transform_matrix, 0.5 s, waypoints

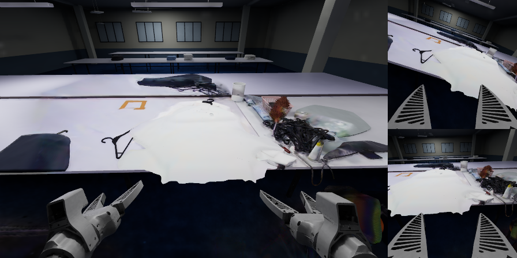R 215 -252 253, 92 1 -40, 0 -100 -3, 119. L 220 260 264, 93 0 -38, 13 -94 30, 119. Base. Head 0 30. Camera -110 26 687, 86 1 -51, 1 -100 0
right matrix: 0.400 -0.001 0.917 0.215 -0.032 -0.999 0.013 -0.252 0.916 -0.034 -0.400 0.253; gripper: 0.119
left matrix: 0.355 0.128 0.926 0.220 0.330 -0.944 0.004 0.260 0.875 0.304 -0.377 0.264; gripper: 0.119
base: 0.000 0.000 0.000
head: 0.000 0.526

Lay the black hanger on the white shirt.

right matrix: 0.402 -0.001 0.916 0.215 -0.032 -0.999 0.013 -0.252 0.915 -0.034 -0.402 0.253
left matrix: 0.355 0.128 0.926 0.220 0.331 -0.944 0.004 0.260 0.875 0.305 -0.377 0.264
base: 0.024 -0.001 0.000
